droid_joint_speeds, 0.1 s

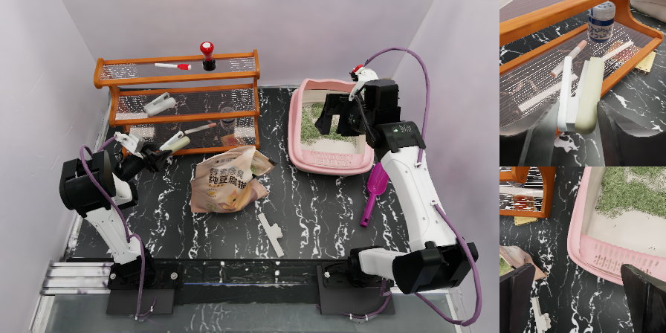R joints 8 72 77 -42 -10 10, 341 -221 300, 77 27 -58, 18 -96 -21, 87. L joints 20 111 28 87 62 -5, 386 287 109, 75 -66 2, -66 -75 3, 39. Camera -181 8 963, 50 0 -86, 0 -100 0

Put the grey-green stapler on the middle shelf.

[0.00, 0.00, 0.00, 0.00, 0.00, 0.00, 0.00, -0.05, -0.43, -0.21, -0.62, -0.01, 0.05, 0.67]
